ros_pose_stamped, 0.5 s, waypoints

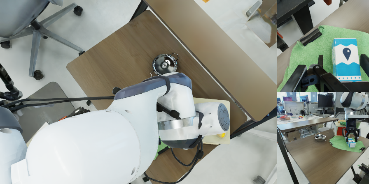R 507 -34 37, -46 35 -82, 61 80 0, 68. Camera 454 -92 832, 14 21 -97, 82 -57 0
pose: {position: {x: 0.5072, y: -0.0336, z: 0.0369}, orientation: {x: -0.305, y: -0.903, z: -0.095, w: 0.288}}
gripper: {position: 0.0681}

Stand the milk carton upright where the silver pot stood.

pose: {position: {x: 0.5125, y: -0.0303, z: 0.0292}, orientation: {x: -0.305, y: -0.906, z: -0.094, w: 0.279}}
gripper: {position: 0.0137}
